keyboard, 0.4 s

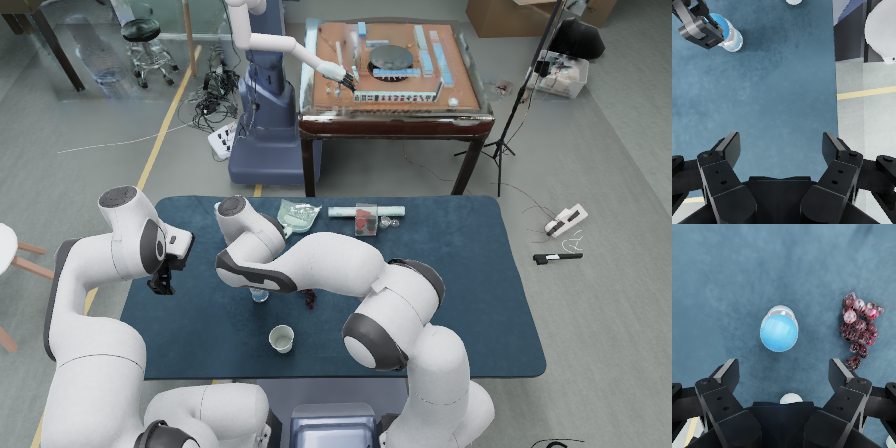R -238 1042 535, -1 100 0, 93 1 38, 79. L -406 899 439, 1 100 -3, -11 -3 -99, 72. Camera 1256, 1 83 56, 100 -1 0

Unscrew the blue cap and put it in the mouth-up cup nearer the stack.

R> a9 f6 w6 j1 z6
